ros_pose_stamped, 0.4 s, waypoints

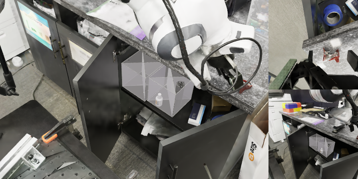R 727 -134 456, 39 -20 -90, 41 91 -2, 67. Camera 122 -360 1052, 48 48 -73, 71 -70 0
pose: {position: {x: 0.7272, y: -0.1343, z: 0.4565}, orientation: {x: 0.202, y: 0.954, z: -0.058, w: 0.215}}
gripper: {position: 0.0675}

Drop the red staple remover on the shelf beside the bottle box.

pose: {position: {x: 0.7777, y: -0.1302, z: 0.4678}, orientation: {x: 0.266, y: 0.928, z: -0.073, w: 0.249}}
gripper: {position: 0.0724}
